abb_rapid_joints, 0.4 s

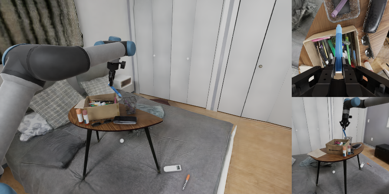R joints -195 -47 47 -87 -78 65, 795 -16 237, 2 21 -98, -98 -17 -6, 11. Camera -145 -395 572, 90 14 -41, 14 -99 -2
MoveAbsJ [-194.6,-47.3,46.5,-87.5,-78.1,65.0], vmax, fine, tool0;
g_MoveTo 10.9;

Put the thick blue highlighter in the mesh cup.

MoveAbsJ [-199.2,-44.8,41.7,-79.9,-70.3,61.9], vmax, fine, tool0;
g_MoveTo 0.1;
